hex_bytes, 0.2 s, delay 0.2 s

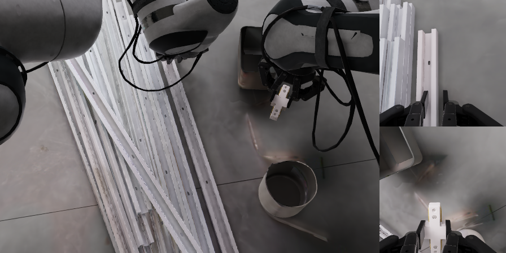R 197 748 425, -7 99 -14, 91 0 -42, 33. L -41 862 610, -28 92 27, 94 21 27, 26. Camera 883, 0 90 43, 100 0 0

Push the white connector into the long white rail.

7EF8DC7F57CE80E6BEFFF7FF8527F876781F7DCB6C
